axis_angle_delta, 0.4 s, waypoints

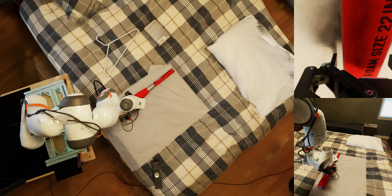R 474 -22 24, 11 11 -99, -31 95 7, 87. Camera 519 -148 1475, 3 7 -100, 94 -33 0

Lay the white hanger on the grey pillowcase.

position: -0.7 0.0 7.4; rotation: 0.08 0.76 0.65 0.4
